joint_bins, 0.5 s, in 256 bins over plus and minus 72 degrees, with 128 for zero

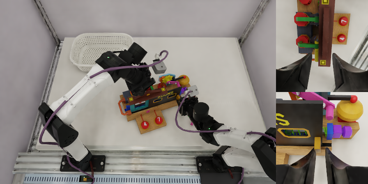R joints 37 66 11 40 16 4, 282 -144 90, 90 34 -27, 36 -93 0, 20. L joints -43 92 101 -68 12 22, 249 45 247, 22 -50 -84, -93 -37 -2, 41. Camera -182 46 958, 50 1 -86, 1 -100 -1

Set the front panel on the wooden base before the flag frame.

131 129 129 128 130 128 55 128 128 128 128 128 128 116
